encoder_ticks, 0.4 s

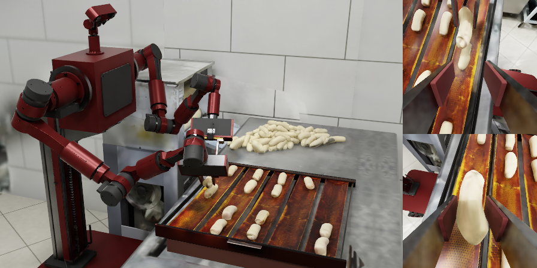R joints 149 -92 -78 -64 31 125 -87, 531 -174 129, -6 60 -79, 98 17 5, 36. L joints -120 -130 117 -94 -6 110 34, 496 -52 167, 13 -59 -80, -98 -21 0, 40. Camera 1028 -1617 860, -32 88 -34, 94 34 0
3747,1000,1166,1317,2401,3475,1057,36,685,568,3379,975,1982,3299,2432,40

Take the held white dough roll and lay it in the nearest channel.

3709,1002,1348,1275,2232,3533,941,33,691,570,3377,973,1979,3297,2433,41
